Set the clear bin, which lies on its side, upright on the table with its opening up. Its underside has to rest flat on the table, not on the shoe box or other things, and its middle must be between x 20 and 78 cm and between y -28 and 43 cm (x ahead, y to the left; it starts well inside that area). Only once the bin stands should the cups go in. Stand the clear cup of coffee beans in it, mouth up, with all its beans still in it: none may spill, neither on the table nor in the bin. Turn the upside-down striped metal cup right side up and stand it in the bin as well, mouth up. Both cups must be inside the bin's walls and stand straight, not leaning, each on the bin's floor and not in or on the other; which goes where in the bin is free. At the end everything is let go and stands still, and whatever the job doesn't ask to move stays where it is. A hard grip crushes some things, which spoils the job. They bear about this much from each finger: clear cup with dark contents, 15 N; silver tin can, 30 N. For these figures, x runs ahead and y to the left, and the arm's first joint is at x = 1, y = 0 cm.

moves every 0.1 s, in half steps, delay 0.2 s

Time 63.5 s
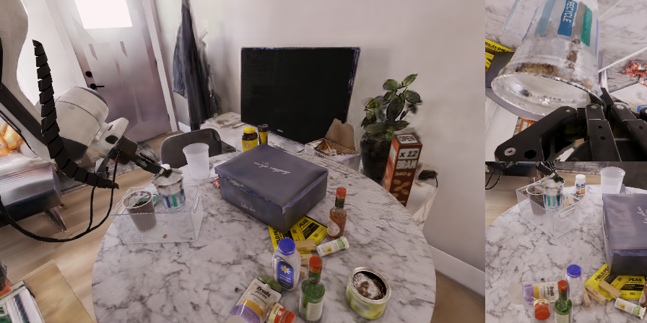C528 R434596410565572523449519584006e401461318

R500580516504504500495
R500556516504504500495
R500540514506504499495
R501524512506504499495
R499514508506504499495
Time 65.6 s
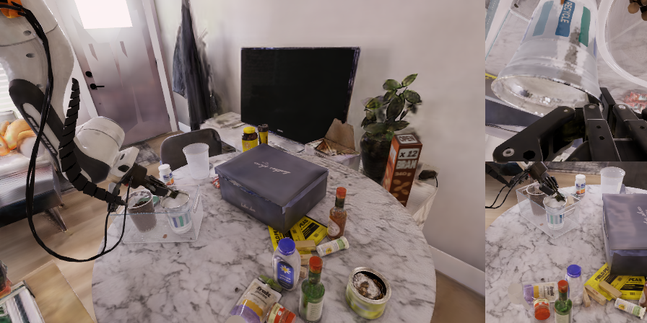C528 R434616412565572523451517586014e404470335

R486438498500498500527
R476406495500498500517
R475364489500498500508
R476332481
R483318472
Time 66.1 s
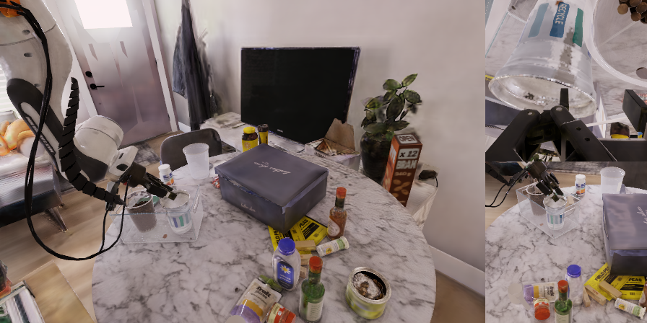C528 R433613413565573523451516586056e403469333

R488316464
R493346461
R495376459
R497420461
R496452463
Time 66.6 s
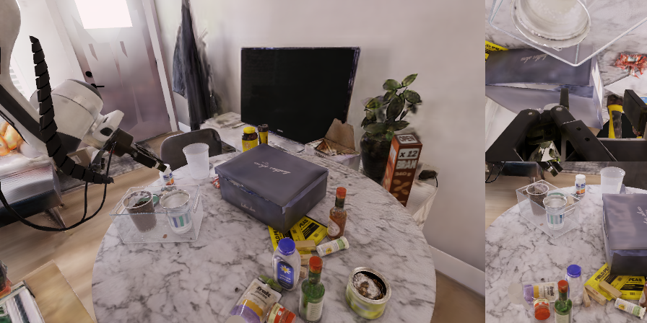C528 R430587415565572524451515586056e399459316

R496472467
R496480471
R497480475
R497478475
R497478479
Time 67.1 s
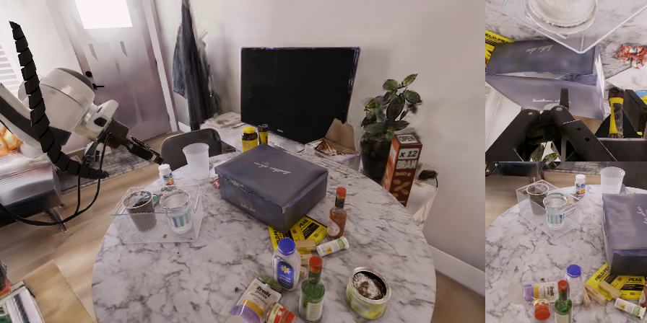C528 R430582413565572524451515586056e398457309

R498482484
R499488490
R500496496
hold
R500504504
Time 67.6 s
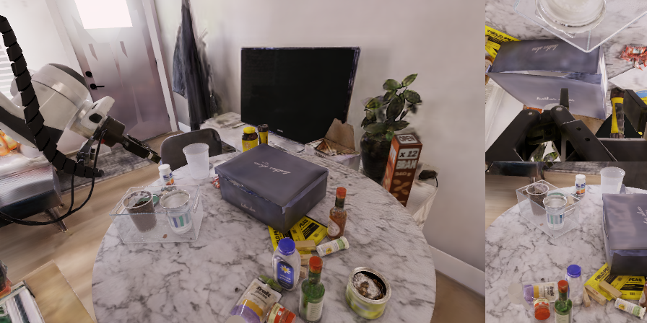C528 R429579410565572523451517585056e397456305

R501506506
R501504506
R501504506
R501504506
R501504506
R501504506
R501504506
R501504506
R501502506
R501502506
R501500504
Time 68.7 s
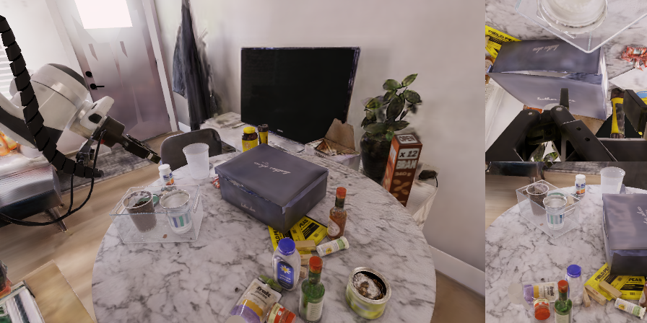C528 R429579410565572523450517585056e397456305

hold
hold
hold
hold
hold
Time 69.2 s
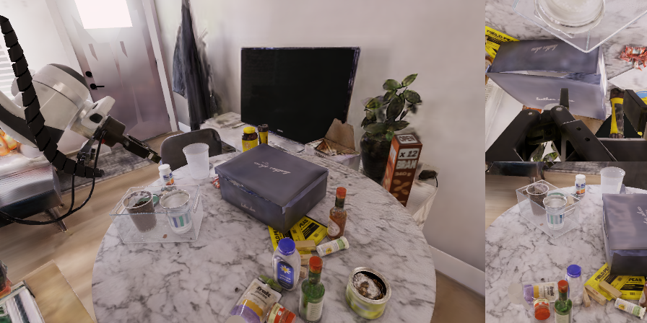C528 R429579410565573523450517585056e397456306

hold
hold
hold
hold
hold
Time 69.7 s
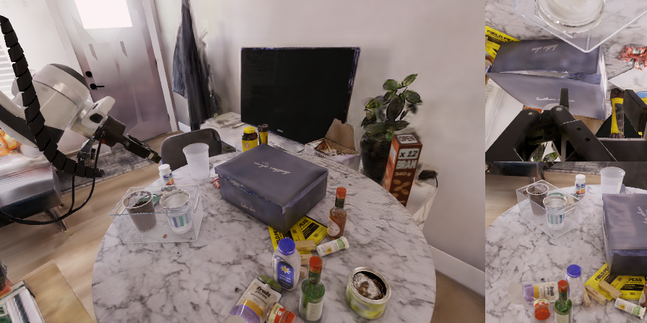C528 R430579410565573523451517585056e397456306

hold
hold
hold
hold
hold
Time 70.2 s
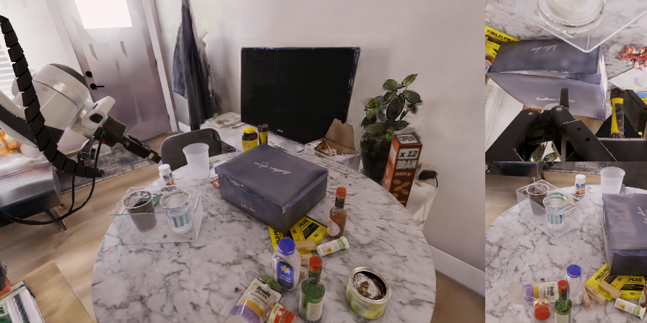C528 R430579410565573523451517585056e397456306

done
